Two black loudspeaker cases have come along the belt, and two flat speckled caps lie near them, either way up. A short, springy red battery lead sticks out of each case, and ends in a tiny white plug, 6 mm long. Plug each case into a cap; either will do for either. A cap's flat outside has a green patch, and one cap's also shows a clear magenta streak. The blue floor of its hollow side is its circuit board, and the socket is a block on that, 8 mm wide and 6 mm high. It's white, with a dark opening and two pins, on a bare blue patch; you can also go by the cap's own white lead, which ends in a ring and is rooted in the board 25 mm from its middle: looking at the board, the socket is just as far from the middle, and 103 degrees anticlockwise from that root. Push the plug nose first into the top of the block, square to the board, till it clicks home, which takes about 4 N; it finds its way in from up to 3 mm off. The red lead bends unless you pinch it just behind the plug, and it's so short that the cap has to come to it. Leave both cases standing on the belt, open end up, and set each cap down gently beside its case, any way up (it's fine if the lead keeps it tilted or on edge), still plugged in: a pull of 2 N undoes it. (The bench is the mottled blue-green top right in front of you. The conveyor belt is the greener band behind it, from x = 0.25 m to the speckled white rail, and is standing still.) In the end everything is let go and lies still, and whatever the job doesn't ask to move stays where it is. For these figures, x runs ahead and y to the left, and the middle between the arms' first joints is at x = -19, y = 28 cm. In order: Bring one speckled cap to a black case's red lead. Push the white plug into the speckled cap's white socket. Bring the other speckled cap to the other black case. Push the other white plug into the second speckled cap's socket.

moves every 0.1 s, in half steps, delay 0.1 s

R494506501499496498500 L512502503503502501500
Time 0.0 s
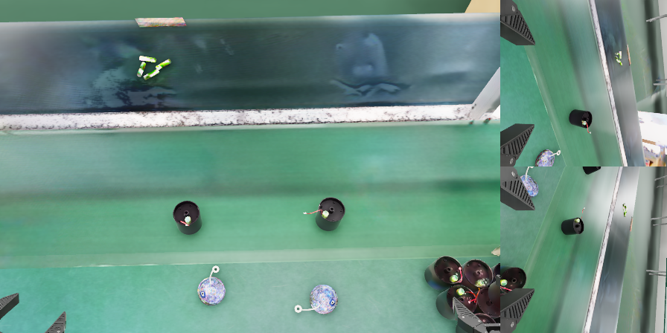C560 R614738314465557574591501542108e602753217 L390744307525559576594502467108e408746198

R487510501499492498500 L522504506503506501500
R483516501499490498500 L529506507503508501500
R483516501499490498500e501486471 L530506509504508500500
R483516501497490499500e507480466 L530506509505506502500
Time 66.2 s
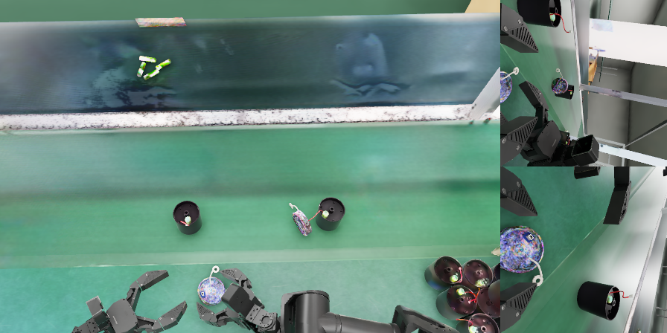C560 R469800326433558547557500582096e594753278 L457775322582508556557482419093e388737214

R497506503
R499506503
R499504503500502500500
R498504501
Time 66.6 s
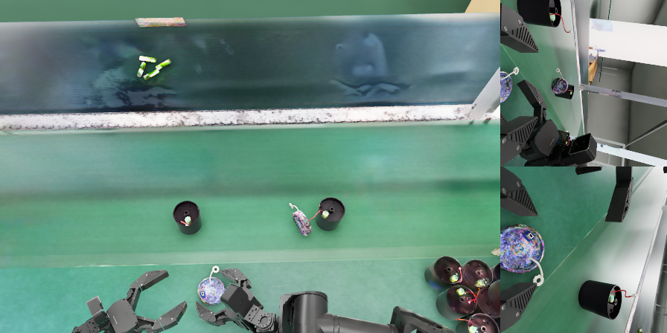C560 R468802327434558548559500581096e594754277 L457775322582508556557482419093e388737214

R498502501501502502492
R501504502503502501492
R500506500500500500493
R500506500
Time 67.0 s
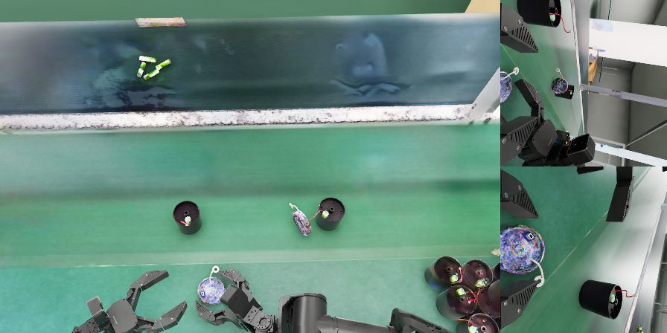C560 R468803327434557548559500581089e593755277 L457775322582508556557482419093e388737214

R501504502
R501502502
R501504502
R501506502
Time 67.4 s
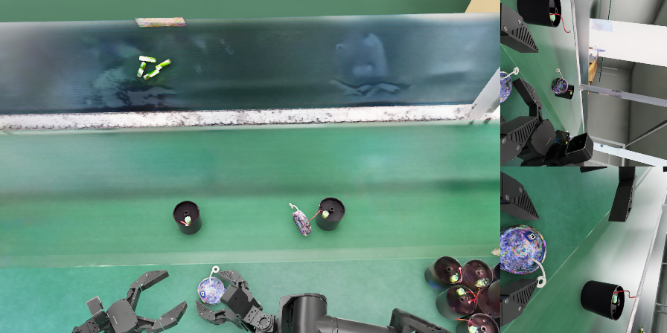C560 R468803327434557548559501581088e593755277 L457775322582508556557482419093e388737214

R501506502
hold
R498500501502500499472
R498498501502500499472
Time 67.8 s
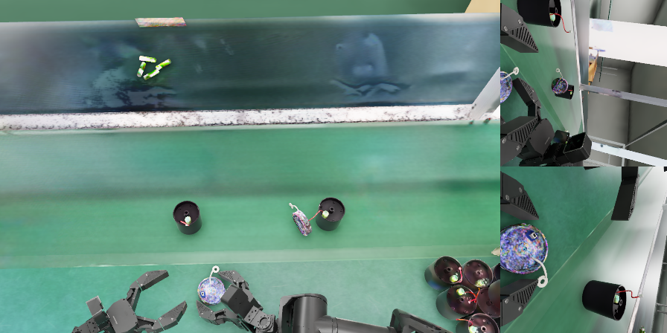C560 R468804327434558548559501581085e593755276 L457775322582508556557482419093e388737214

R500498500500500500478
R501498502500500500488
R501498502500500500488
R501498502500500500488
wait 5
R500494500
R500488500
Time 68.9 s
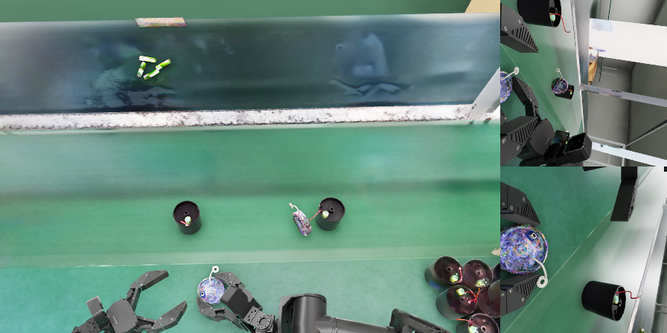C560 R468804327434558548559501581073e593755277 L457775322582508556557482419093e388737214

R501478502
R501474502
R495470504494500511490
R491470504486500522490
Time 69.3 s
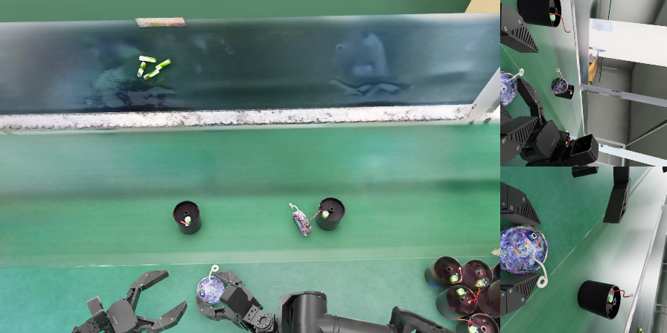C560 R468799327433557547558503581073e594754277 L457775322582508556557482419093e388737214

R498484505488500516490
R497486503488500516490
R495480502482500523490
R498486505488500516490
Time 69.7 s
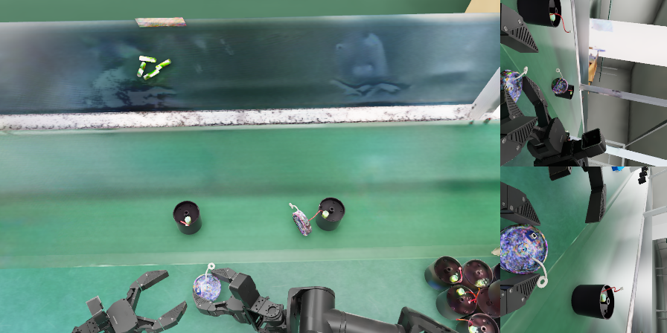C560 R465793327422550539555523580073e597754276 L457775322582508556557482419093e388737214

R499488507487500515490e505508481
R492480501482498523490e503510477
R495486504488502516490
R497488503487502515490
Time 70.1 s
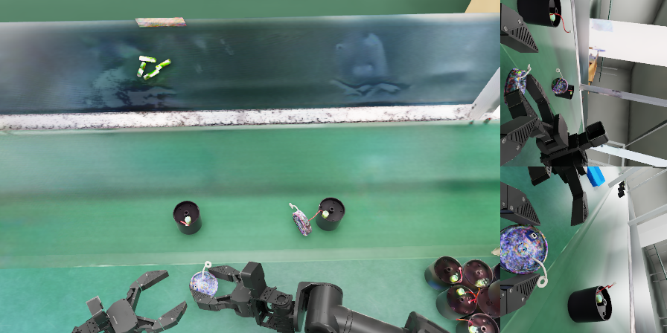C560 R464790327417544534551535579073e598754273 L457775322582508556557482419093e388737214

R492478501482498523490
R498486505488500516490
R500490504487502515490
R492480501482498523490
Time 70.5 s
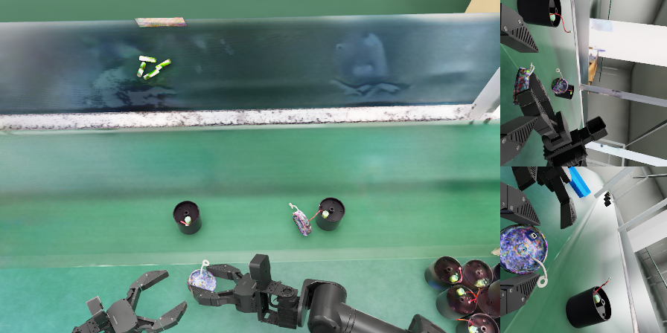C560 R463786328411535529545550575073e599755271 L457775322582508556557482419093e388737214

R495486504488500516490
R495486504488500516490
R489476500482498523490
R495486504488500516490
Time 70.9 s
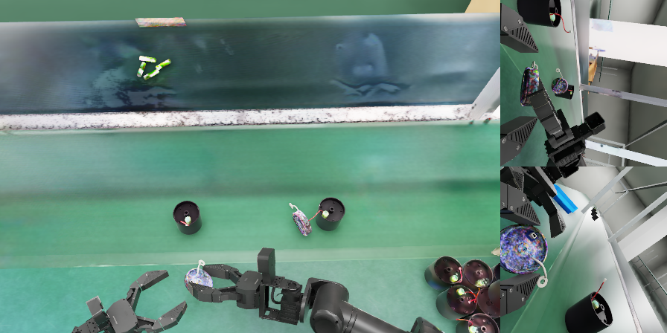C560 R461781328406525524535564569073e598755270 L457775322582508556557482419093e388737214

R493484503488500516490e486514484
R490478502482500523490e483516481
R493486503486500517490
R495488502486500517490
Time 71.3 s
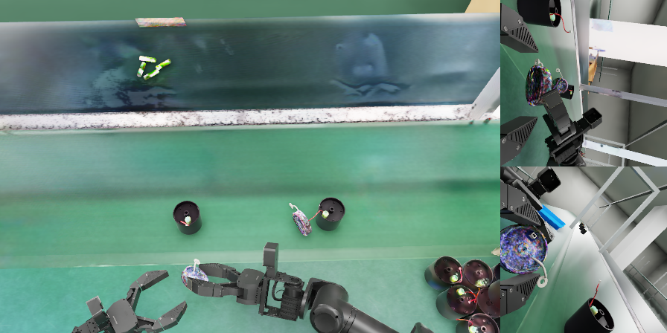C560 R460777328403514522525574562073e596757268 L457775322582508556557482419093e388737214

R490476502482498523490
R493486503488500516490
R493486505488500516490
R492478501482498523490
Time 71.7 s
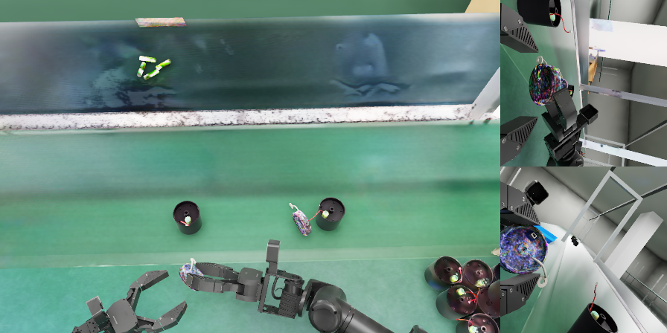C560 R459772329402501519511584553073e594759267 L457775322582508556557482419093e388737214

R493486503486500517490
R496498502493502505490
hold
hold
